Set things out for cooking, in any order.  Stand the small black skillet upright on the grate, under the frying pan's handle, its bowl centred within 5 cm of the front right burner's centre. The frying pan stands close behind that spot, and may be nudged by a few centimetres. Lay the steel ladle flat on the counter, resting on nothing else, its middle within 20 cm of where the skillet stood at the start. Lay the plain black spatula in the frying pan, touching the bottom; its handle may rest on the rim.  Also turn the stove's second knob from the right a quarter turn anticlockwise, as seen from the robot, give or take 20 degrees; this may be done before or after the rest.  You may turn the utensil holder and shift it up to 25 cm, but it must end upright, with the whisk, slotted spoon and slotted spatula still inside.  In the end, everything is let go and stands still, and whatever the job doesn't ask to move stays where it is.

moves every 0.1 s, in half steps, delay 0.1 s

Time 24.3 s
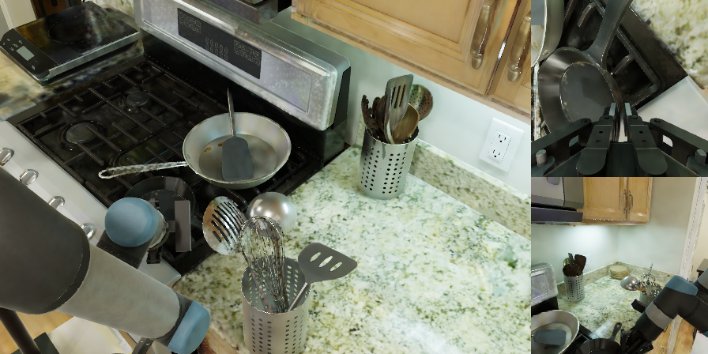C544 R444718430495581559505559419008

R501508522
R500502514
R500498510
R499496506
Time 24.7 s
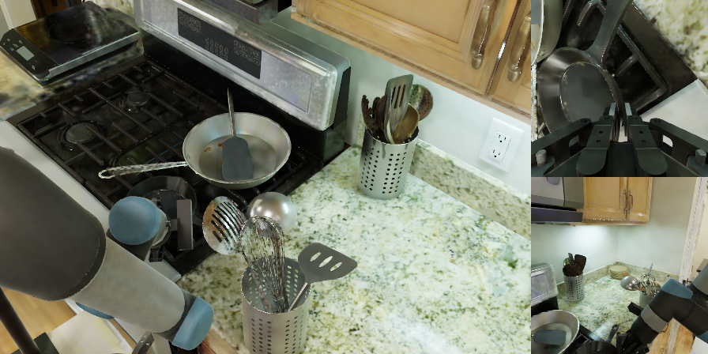C544 R444719432495581559505559419008

R499494506
R501494504
R501494504
R500496502
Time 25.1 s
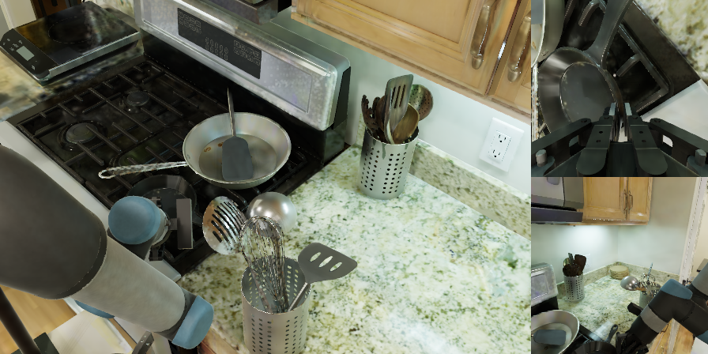C544 R444719433496581559506559420008

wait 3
R501504508498502500492
R501510518496502501492
R502520540490506500492
R505530558486508500492
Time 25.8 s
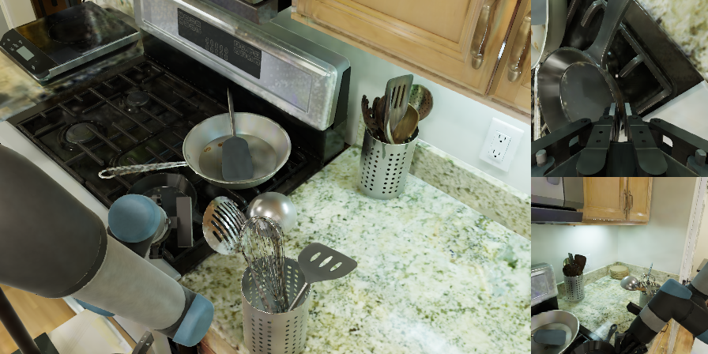C544 R444719435496581559505559419008

R504536564486508500492
R504538566486508500492
R502536554488506500492
R503534544492504501492
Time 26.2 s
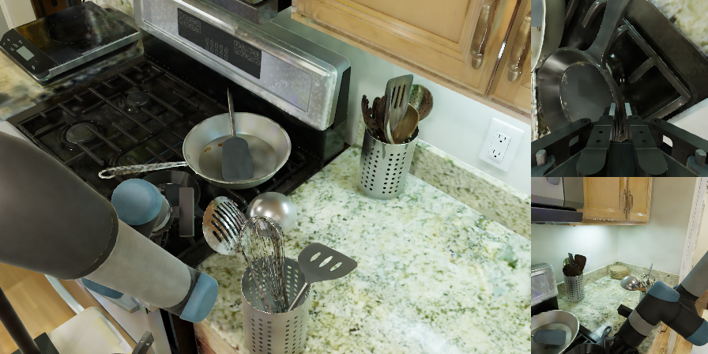C544 R444723443498584554503554416008

R501528530494502501492
R501524520
R500518512
R499514506
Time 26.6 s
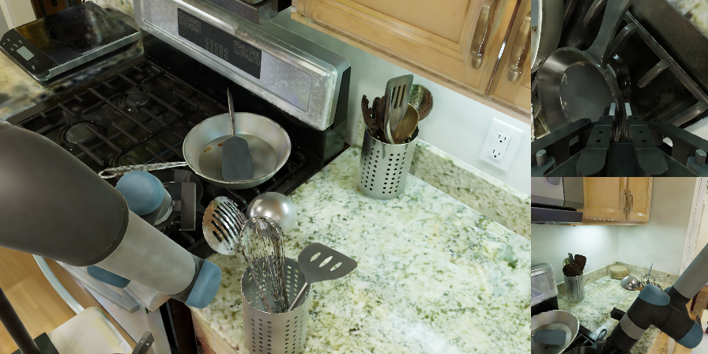C544 R445725446499585553502553415008

R500510502
R500508500
R500508498
R500506498
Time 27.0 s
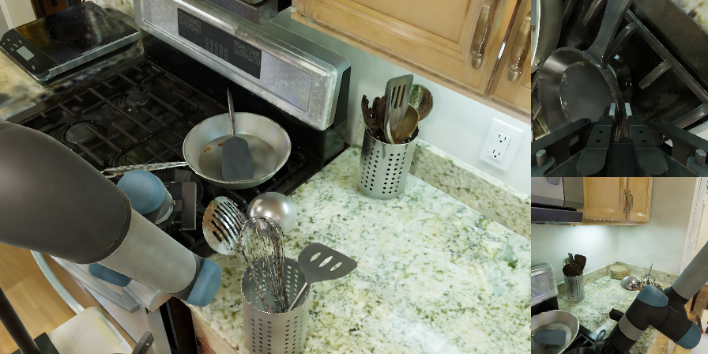C544 R445726447498585553502553415008

R500504498
hold
hold
R500502498500500500514
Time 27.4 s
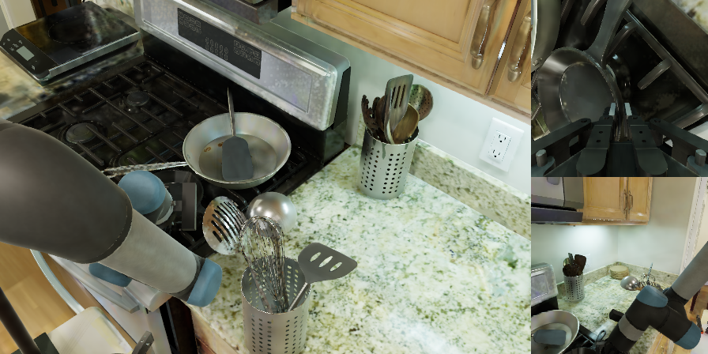C544 R445726447498585553502553415008

R500500498500500500512
R500500498500500500512
R500500498500500500512
R500500498500502500506
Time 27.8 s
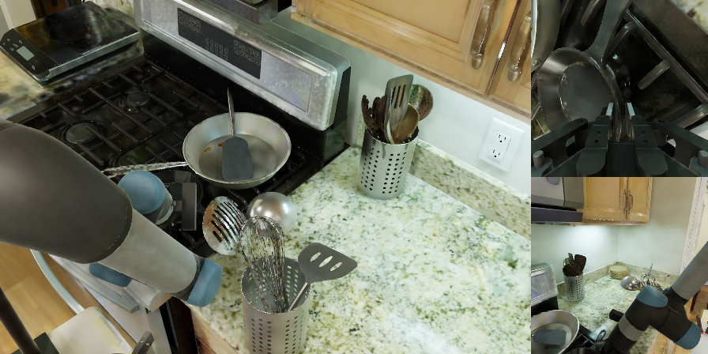C544 R445726447498585553502553415020

hold
hold
hold
hold
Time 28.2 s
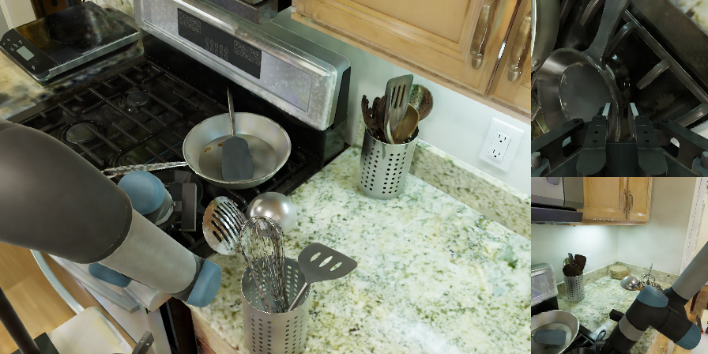C544 R445726446499585553501553415020

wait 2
R499488494
R500476488
R502452475
R502432463
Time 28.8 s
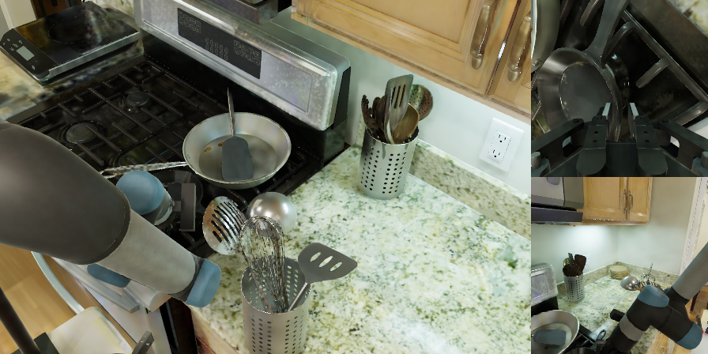C544 R444725445499585553501553415020

R494428458497496496500
R485428456497494494500
R458440462492486485500
R434452468486480478500
